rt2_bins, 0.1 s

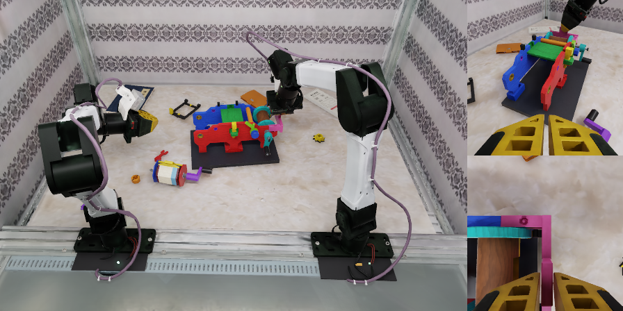R 410 -138 120, 48 7 -88, 14 -99 0, 8. L 267 225 188, 49 -82 -30, -86 -51 0, 0. Camera -534 -14 820, 73 2 -69, 2 -100 0

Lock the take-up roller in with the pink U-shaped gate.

0 128 128 129 128 130 128 255 128 128 128 128 128 128 255
